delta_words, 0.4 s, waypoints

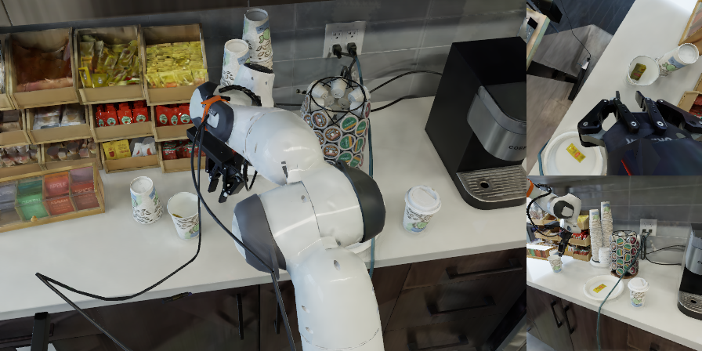R -110 982 826, -30 92 -25, -64 1 77, 42. Camera 1138, 0 74 67, 100 0 0

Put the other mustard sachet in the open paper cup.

R right 131 down 15 away 9 tipaway 2 ccw 23 open 1
